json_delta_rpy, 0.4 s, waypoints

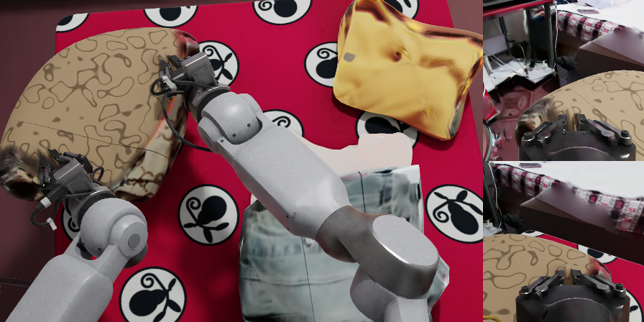R 776 40 102, 72 37 -58, 46 -89 0, 10. L 604 260 109, 68 48 -56, 57 -82 -1, 11. Camera 101 -44 1356, 34 -3 -94, -9 -100 0

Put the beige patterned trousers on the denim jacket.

{"right": {"position": {"x": 4.9, "y": -0.1, "z": 35.0}, "rotation": {"roll": 0.8, "pitch": -1.4, "yaw": -0.1}, "grip": 0.00}, "left": {"position": {"x": 2.6, "y": -0.8, "z": 30.1}, "rotation": {"roll": -0.1, "pitch": -0.8, "yaw": -0.1}, "grip": 0.00}}
